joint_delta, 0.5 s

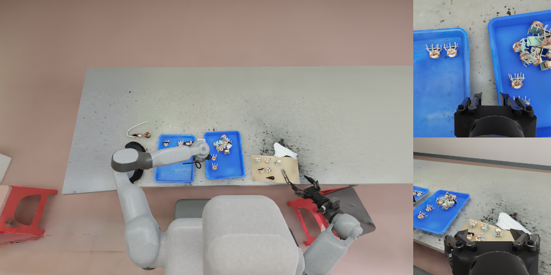R joints 84 -75 -85 115 4 -29 -79, 294 -455 236, 76 30 -57, 36 -93 -1, 89. L joints -14 -63 77 -90 -142 20 -62, 465 48 78, 20 -2 -98, -8 -100 1, 39. Camera 58 30 1336, 40 -1 -92, -1 -100 0

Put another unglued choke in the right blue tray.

L492589485574582606603501
